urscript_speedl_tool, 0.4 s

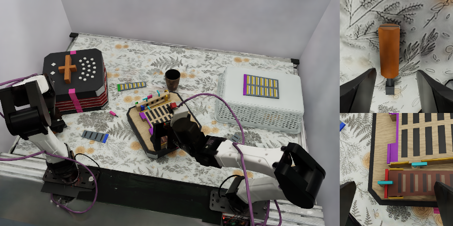R -15 865 510, -53 45 72, 85 26 47, 91. L -453 961 599, -27 94 -19, -61 -2 79, 46. Camera 988, 1 82 57, 100 -1 0

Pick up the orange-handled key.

speedl(in_tool([0.000, 0.000, 0.000, 0.00, 0.00, 0.00]), a=5) # right
rq_move(2) # right
speedl(in_tool([-0.001, 0.000, 0.005, 0.01, -0.01, 0.00]), a=5) # left
rq_move(127) # left
